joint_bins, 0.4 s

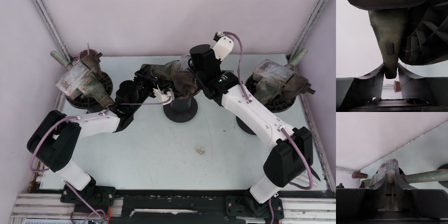R joints 35 92 86 -21 36 43, 420 -88 309, 93 -3 -37, -20 -88 -43, 24. L joints -32 92 44 43 -2 81, 431 99 238, 88 -46 -6, -13 -12 -98, 39. Camera -192 -49 967, 52 8 -85, 8 -100 -4

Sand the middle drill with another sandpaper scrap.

128 134 130 130 131 129 0 128 128 128 128 128 128 0
